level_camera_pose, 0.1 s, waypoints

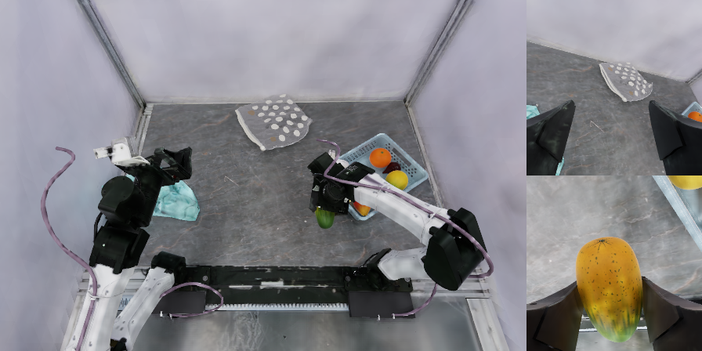R 169 834 359, -1 95 30, 98 7 -19, 59. L -242 580 399, 10 2 99, 92 -38 -9, 89. Camera 950, -2 87 50, 100 3 0
R542709340499595530598507481059 L440645350510502599592462491089

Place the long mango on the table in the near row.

R541720341498594533597511476052
